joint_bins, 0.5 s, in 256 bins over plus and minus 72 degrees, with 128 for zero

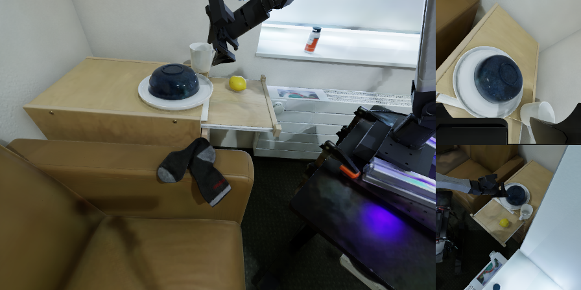R joints 13 120 83 -2 -13 -55, 545 130 147, 69 39 -61, 73 -40 56, 74. Camera 92 573 390, 46 -51 -72, -70 -71 6

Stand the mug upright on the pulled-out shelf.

100 156 166 112 99 150 254
